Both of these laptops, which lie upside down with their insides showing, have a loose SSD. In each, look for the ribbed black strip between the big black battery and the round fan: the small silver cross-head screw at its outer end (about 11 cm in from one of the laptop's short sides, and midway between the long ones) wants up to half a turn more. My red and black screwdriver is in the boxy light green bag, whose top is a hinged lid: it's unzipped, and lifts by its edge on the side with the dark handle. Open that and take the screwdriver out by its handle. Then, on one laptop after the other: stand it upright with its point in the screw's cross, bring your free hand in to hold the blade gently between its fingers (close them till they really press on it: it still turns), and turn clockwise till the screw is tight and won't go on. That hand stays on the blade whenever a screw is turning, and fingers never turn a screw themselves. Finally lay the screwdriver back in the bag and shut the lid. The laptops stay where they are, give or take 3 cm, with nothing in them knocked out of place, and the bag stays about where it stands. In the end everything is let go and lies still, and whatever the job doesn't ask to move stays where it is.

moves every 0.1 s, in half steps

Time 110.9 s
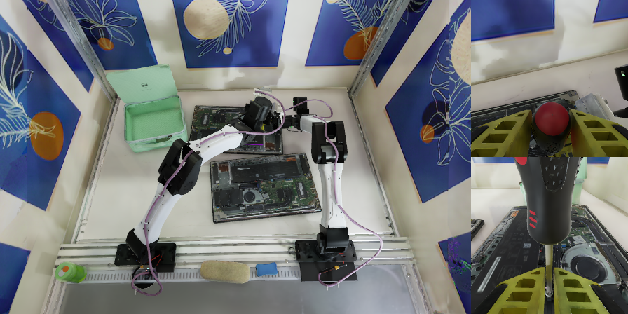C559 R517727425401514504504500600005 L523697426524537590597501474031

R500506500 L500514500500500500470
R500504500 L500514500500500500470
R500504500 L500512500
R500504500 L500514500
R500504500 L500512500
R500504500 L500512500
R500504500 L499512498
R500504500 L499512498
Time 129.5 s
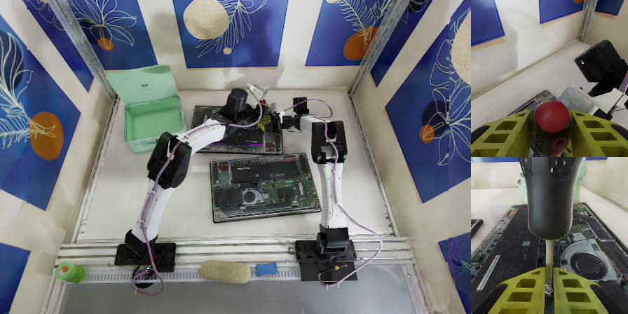C559 R517728425401515505505502600004 L524698427565534568573496432030

L495498496
R502498499501500502530 L495494496
R502496499501500502530 L495490496
R518482497501504502517 L496470495
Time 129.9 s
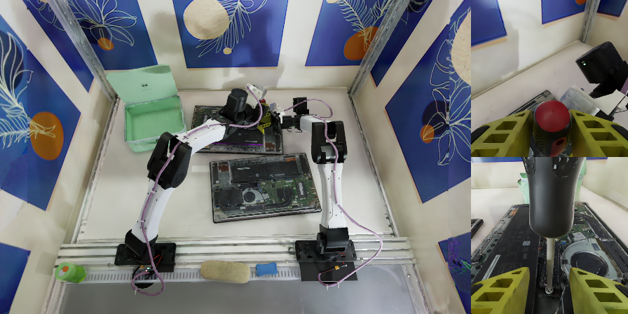C559 R517729425401515504505503600033 L524698427564534569574495433030

R532470496500510500500 L496448495
R548450497503514500500 L498424494
R561430502503520500500 L498400494
R560422494503524498500 L494388478
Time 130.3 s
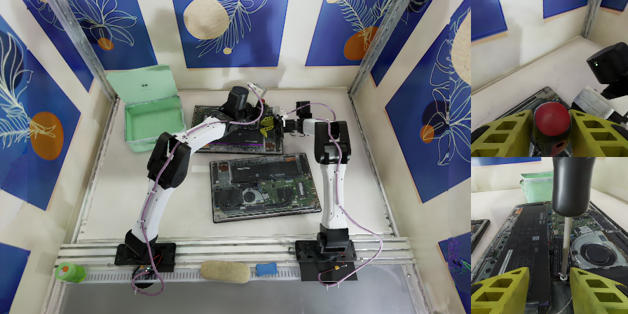C559 R521729421401515507509509599033 L523697427562539568575495434030

R553414484509526496500 L490378463508504497490
R526416471515522494500 L487382445511508492490
R509420469520520493500 L485382435515508489490
R499430468521518492500 L487390431518510487490
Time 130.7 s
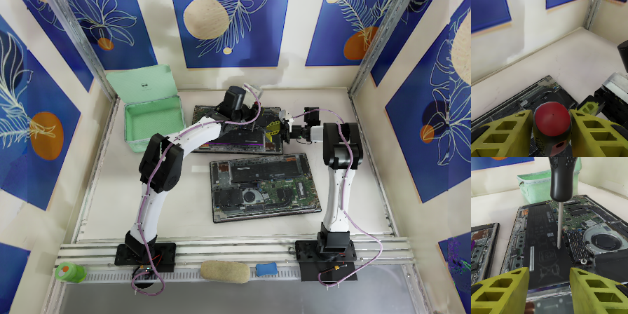C559 R526725412403519515518513598033 L518696421559545567576495435030

R498440467521520492500 L495394432521512485490
R491442464521518492500 L501394433523512484490
R490440463521518492500 L505388435526512481490
R490438465522518494500 L503382436526512478490
